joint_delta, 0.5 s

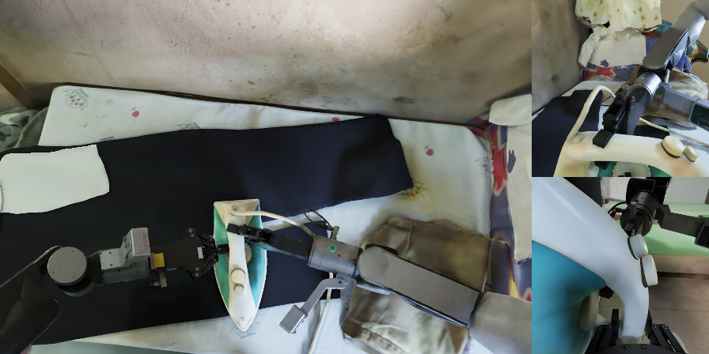R joints 48 42 -97 -94 -47 -12 -28, 331 101 110, 18 98 -4, 0 4 100, 28. L joints 13 66 30 -105 -40 -20 -39, 301 120 81, 29 -92 -26, -95 -30 1, 0. Camera 171 29 948, 30 3 -95, 11 -99 0

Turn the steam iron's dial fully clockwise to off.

R501501499498500500506472 L476489501518493516482500
